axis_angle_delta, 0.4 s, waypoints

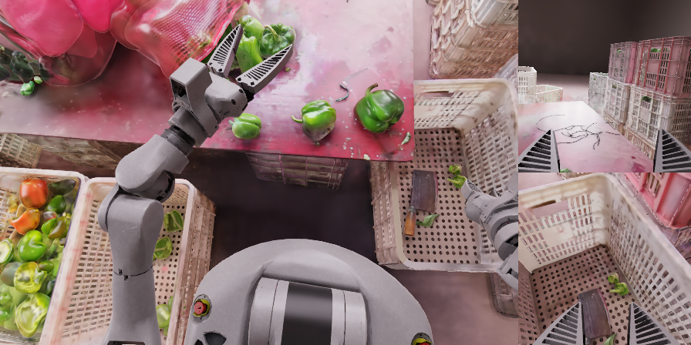R 518 -375 -19, 56 -19 -81, -31 -95 0, 50. L 675 141 280, 89 -45 -7, -44 -89 10, 108. Camera 269 19 772, 28 17 -94, 15 -98 -13

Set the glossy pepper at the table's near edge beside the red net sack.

right position: 0.1 0.1 0.0; rotation: 0.25 0.49 -0.84 0.3; gripper: 5.1
left position: -0.3 12.2 -16.2; rotation: 0.22 0.60 0.77 36.3; gripper: 11.0
